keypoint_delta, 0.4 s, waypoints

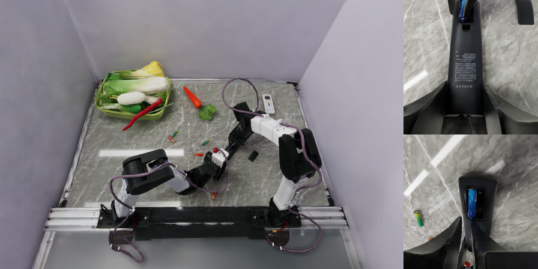R 169 909 515, -6 97 26, 75 21 -63, 16. L 104 935 422, 58 34 74, 78 0 -62, 47. Camera 953, 2 85 52, 100 -2 0

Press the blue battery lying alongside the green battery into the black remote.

R506499494495499500495500501 L500500500465500528536500472
